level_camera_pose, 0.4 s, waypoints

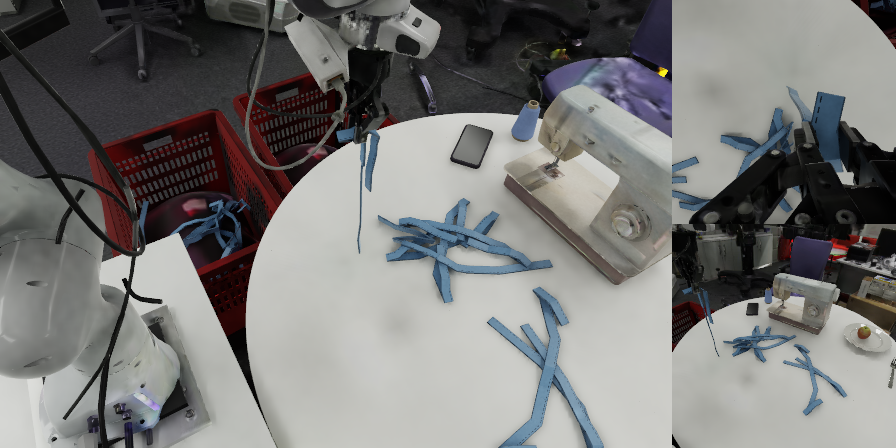R 35 485 594, -7 100 1, -38 -3 93, 21. Camera 843, 0 77 64, 100 0 0
R509621398493600501462497593021

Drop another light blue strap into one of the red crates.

R484620425487599499458496591000
